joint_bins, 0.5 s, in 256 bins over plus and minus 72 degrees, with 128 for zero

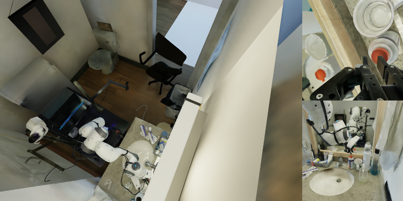R joints -26 28 16 -109 -35 158 -50, 717 -142 199, 40 -19 -90, -81 38 -44, 22. Camera 703 -46 1782, -22 38 -90, 87 50 0

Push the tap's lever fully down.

128 133 145 139 144 105 106 65
